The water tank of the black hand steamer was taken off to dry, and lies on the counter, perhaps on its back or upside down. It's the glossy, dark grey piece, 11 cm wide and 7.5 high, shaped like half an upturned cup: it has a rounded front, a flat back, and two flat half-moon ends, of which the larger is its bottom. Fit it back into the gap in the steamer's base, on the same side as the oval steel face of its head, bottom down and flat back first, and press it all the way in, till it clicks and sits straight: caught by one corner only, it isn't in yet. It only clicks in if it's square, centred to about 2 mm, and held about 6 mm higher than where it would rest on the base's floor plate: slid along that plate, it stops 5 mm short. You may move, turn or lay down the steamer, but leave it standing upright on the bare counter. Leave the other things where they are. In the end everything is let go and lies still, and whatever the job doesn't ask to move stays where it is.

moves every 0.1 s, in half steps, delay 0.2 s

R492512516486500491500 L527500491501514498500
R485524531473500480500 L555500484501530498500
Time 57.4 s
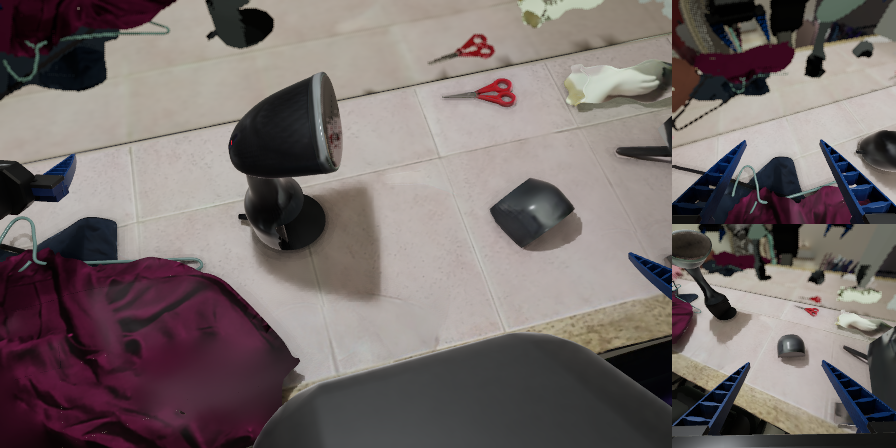C568 R592632300454560565582501558101e616607193 L401636328505560580600499494101e402631222

R469540548457496465500 L586500474504546495500e481486472
R463552561443494458500 L607500469507556494500e478484468
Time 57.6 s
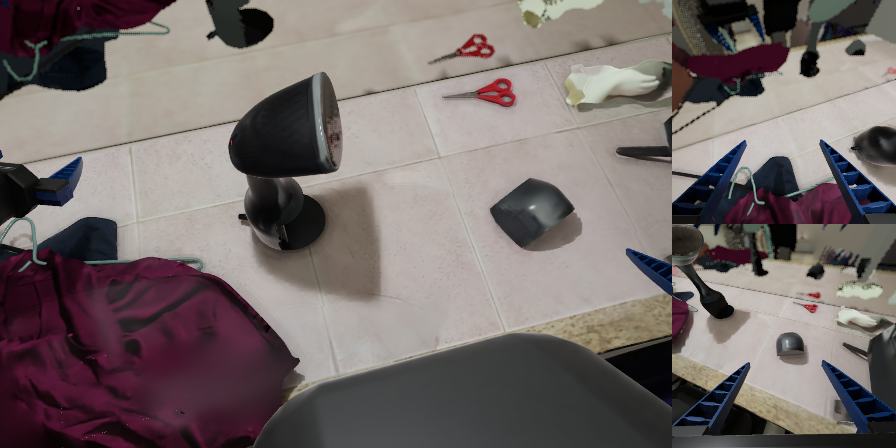C568 R592634302457566562583501556101e619602197 L405636327512560579599499487101e401631222

R456558567440492455500 L613508465508558495500
R461560567441492453500 L616506468509556493500
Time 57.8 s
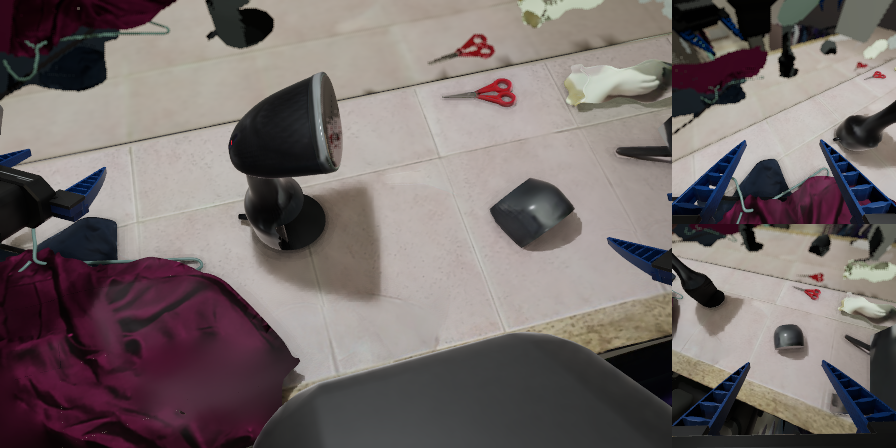C568 R589638308466580549583501556101e625590211 L415635324528557577595497468101e400631219

R462564569438494454500 L617508471512552491500e503504499
R461568571438496454500 L620506474514552490500e501502503
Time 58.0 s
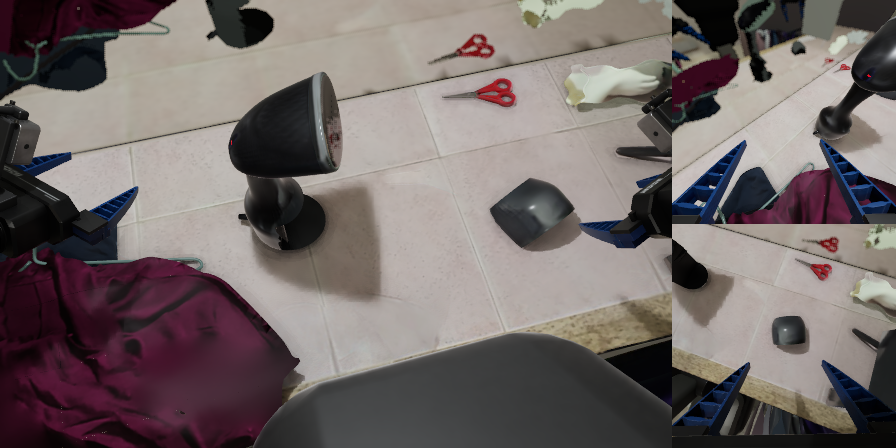C568 R586642313475591534582501557101e628579230 L424635321541555573588498453101e399630218

R468570565449496460500 L601514480509540493500
R471570555457498467500 L589512490509528493500
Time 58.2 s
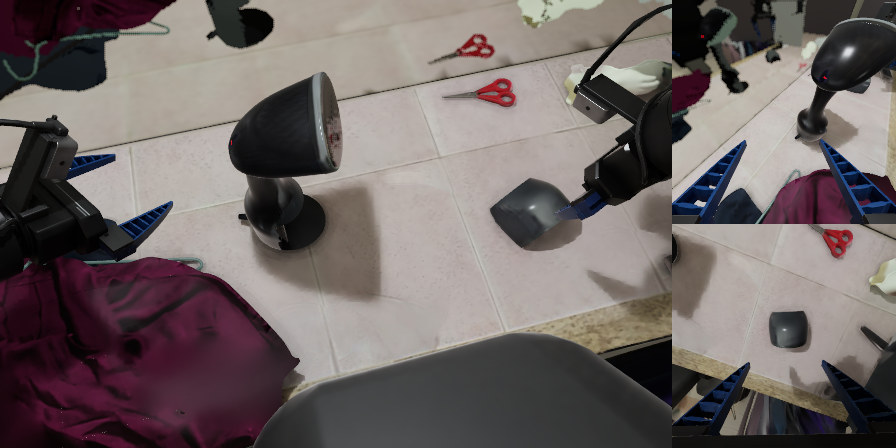C568 R581650322494600508581501558101e615567261 L440636318560549564574498433101e400631218

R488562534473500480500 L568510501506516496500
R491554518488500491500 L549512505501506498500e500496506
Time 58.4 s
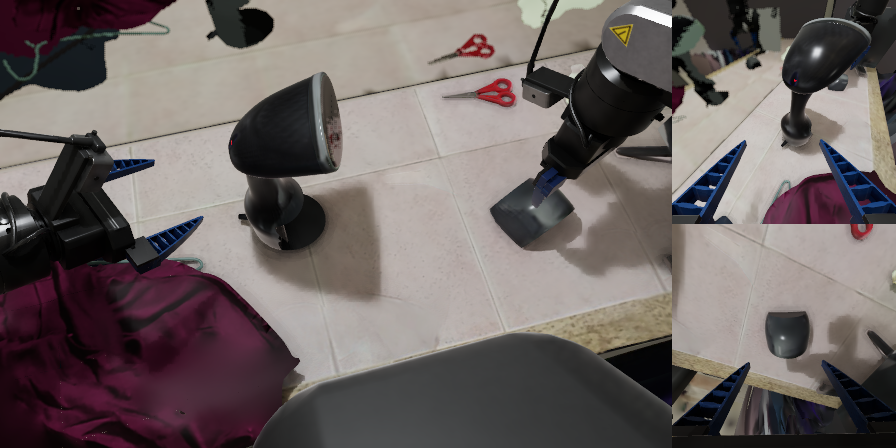C568 R577656328507599490580500560101e599566280 L449637316568545557565499424101e401633219

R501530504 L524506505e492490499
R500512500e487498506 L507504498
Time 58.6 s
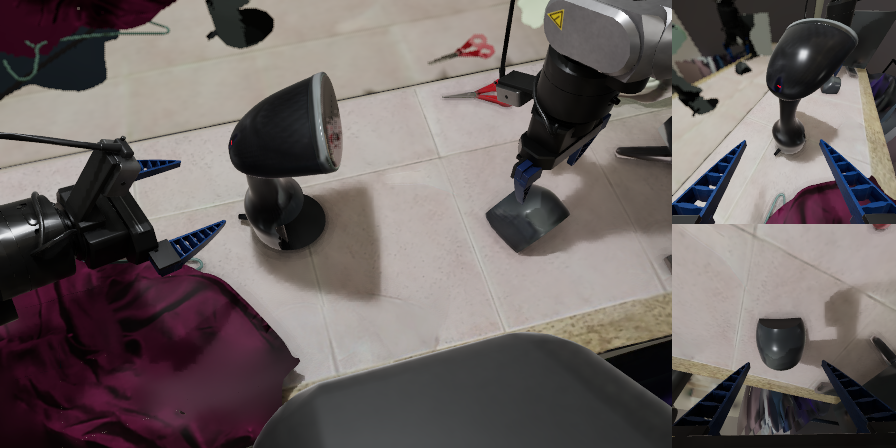C568 R576662332512598483580500560101e589570288 L456638316572543555561499421101e403634221

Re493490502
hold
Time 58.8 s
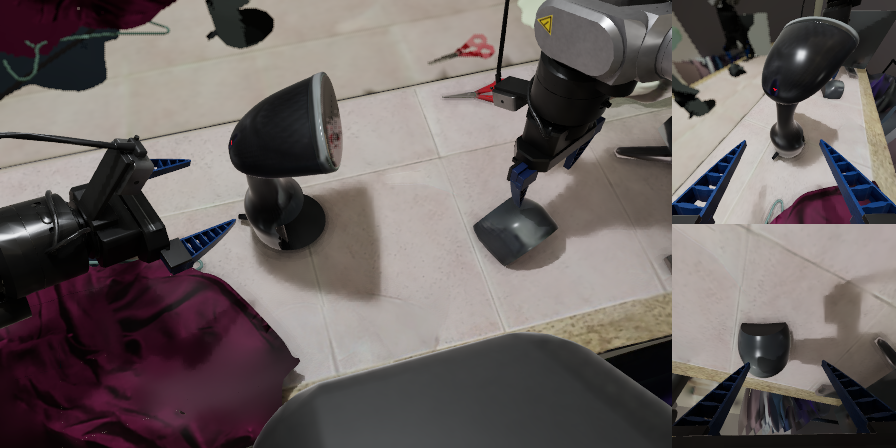C568 R576665332513597481580501559101e587572289 L458639317572543555561499421101e402633221

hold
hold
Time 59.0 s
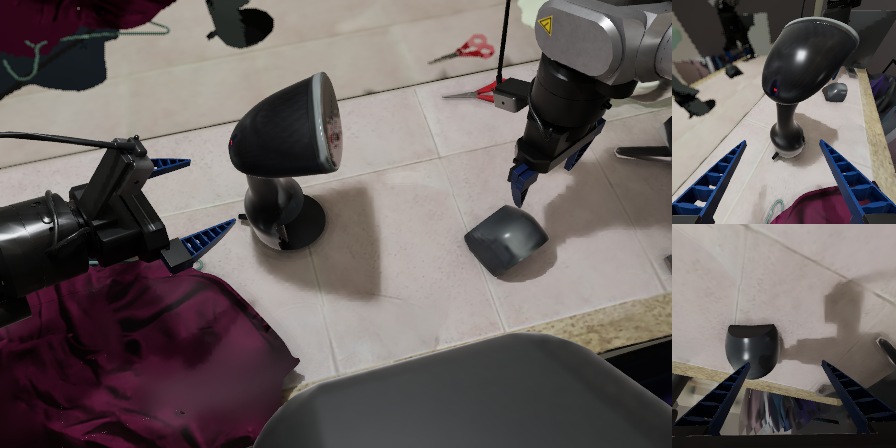C568 R576665332513597481581501559101e586571290 L458639317572543555561499421101e402633221

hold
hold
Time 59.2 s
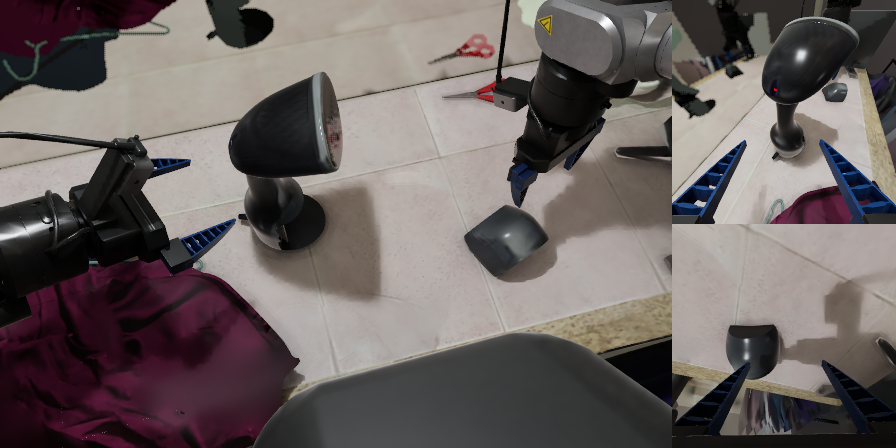C568 R576665332513597481581501559101e586571290 L458639317572543555561499421101e402633221

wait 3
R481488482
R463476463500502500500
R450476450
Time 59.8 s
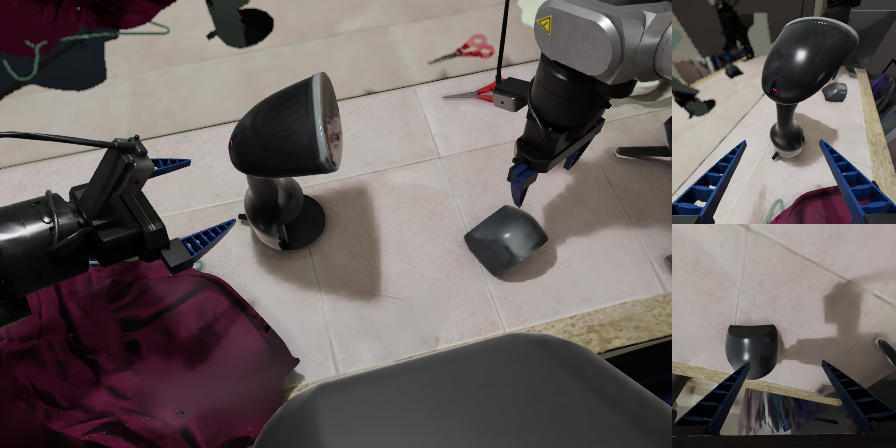C568 R575665331513597481580501559101e586570289 L458639317572543555561499421101e402633221

R446482444
R463504457502500501500
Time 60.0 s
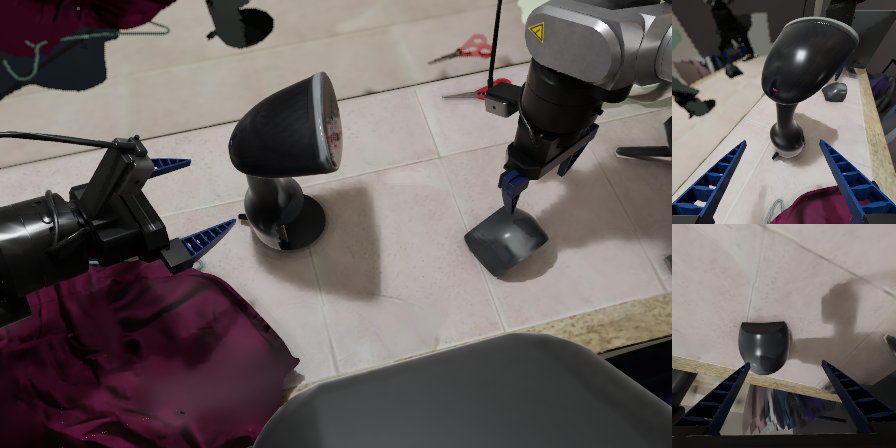C568 R571662327513597481581501559101e587567288 L458639317572543555561499421101e402633221

R484522473e494486498
R501518485e492492499
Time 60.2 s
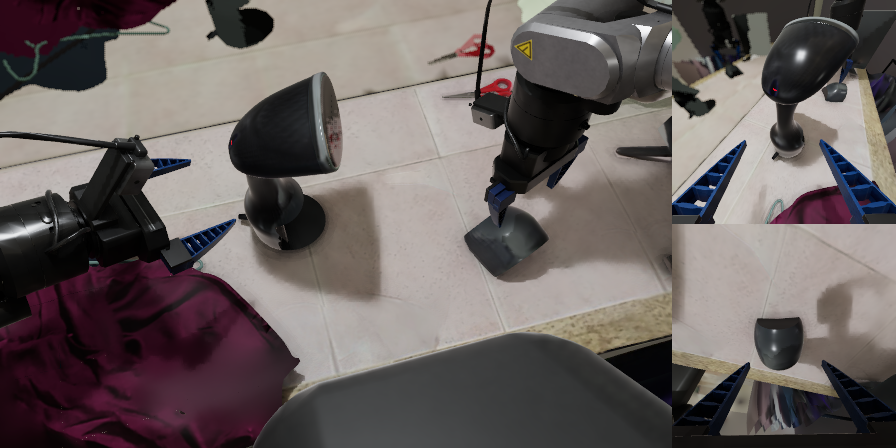C568 R565661321513597481581501558101e588565287 L458639317572543555561499421101e402633221

R502504494
hold
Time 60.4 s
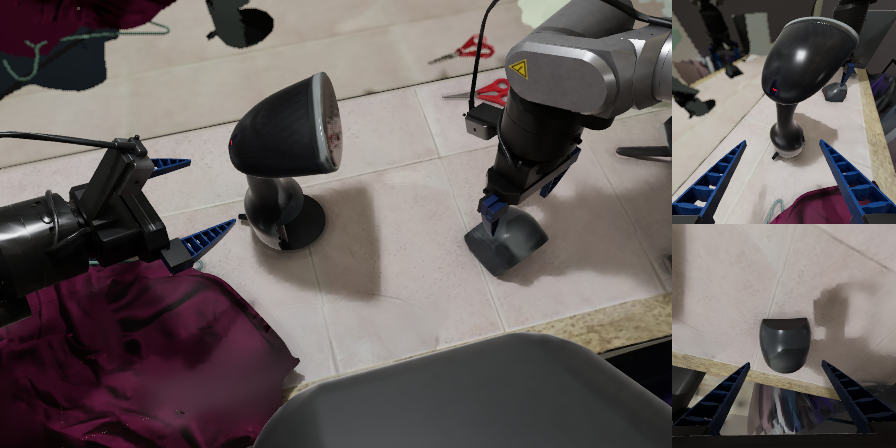C568 R564664319512598482581501558101e588564286 L458639317572543555561499421101e402633221

hold
hold
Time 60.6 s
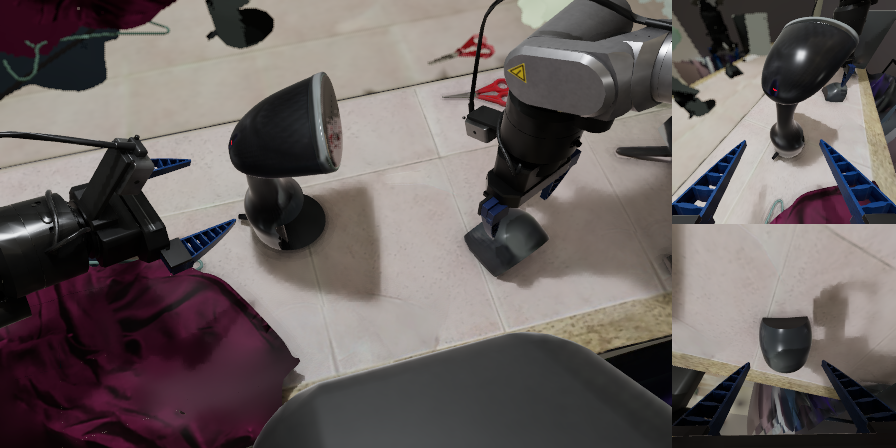C568 R564664319513598482581500559101e587563286 L458639317572543555561499421101e402633221

R504522495 L524510515500504500479
R507546492 L548520532500508500479
R512560485 L560526539500510500488
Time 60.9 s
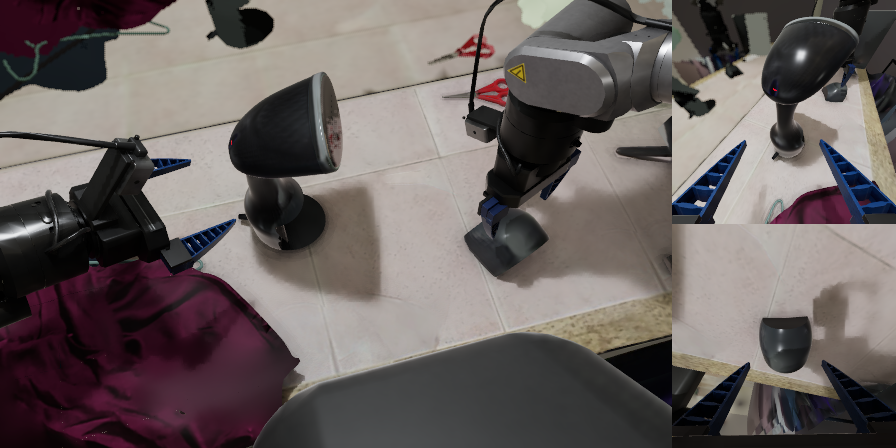C568 R564664319513598482581500558101e587563286 L458639317572543555561499421101e402633221

R512560485 L560526541500508500500
R511548487 L550524533
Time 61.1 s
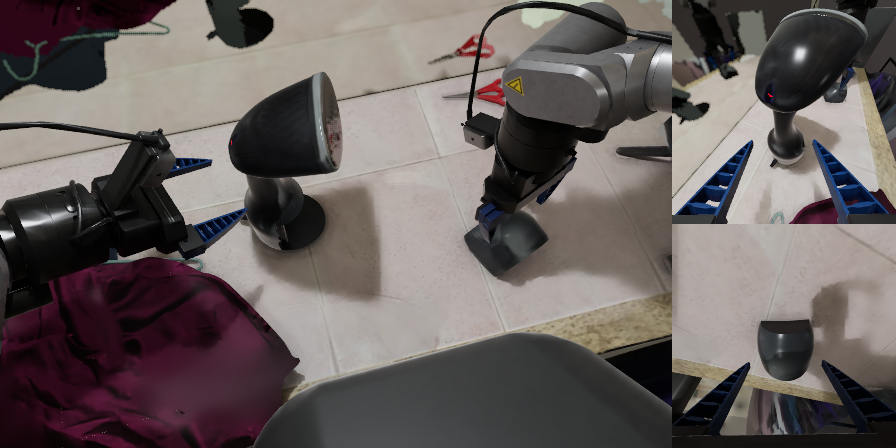C568 R565669318512598483581500558101e587565287 L464641320574544552558499418082e405634226

R510538489 L538520525
R507526492 L524514517
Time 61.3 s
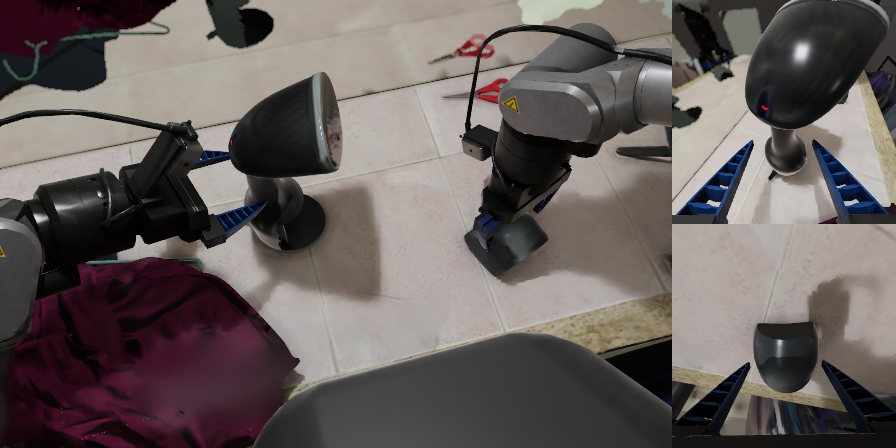C568 R565675317512598483581500558101e587567288 L469644324575544550556499417081e408634230

R505518493 L517510513
R504510495499500497460 L508506507501500498460
